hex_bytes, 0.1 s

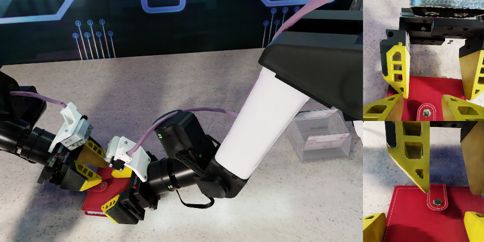R -145 467 340, -90 43 6, 6 0 100, 76. L -170 436 363, 84 54 -8, -6 -5 -100, 38. Camera 495, -2 66 75, 100 4 0

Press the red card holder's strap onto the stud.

80080080080080080033D81680780180380C7F5962
